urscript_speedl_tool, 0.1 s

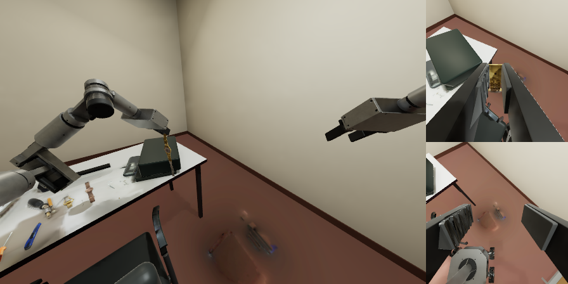R 441 187 425, -3 76 65, 100 4 1, 72. L -222 234 585, 28 67 68, 94 -6 -33, 16. Base. Camera 648, 0 44 90, 100 0 0

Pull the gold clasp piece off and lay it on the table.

speedl(in_tool([0.000, 0.000, 0.000, 0.00, 0.00, 0.00]), a=5) # right
rq_move(3) # right
speedl(in_tool([0.012, 0.061, -0.019, -0.07, 0.07, 0.35]), a=5) # left
rq_move(255) # left
set_base([0.000, 0.000, 0.00])
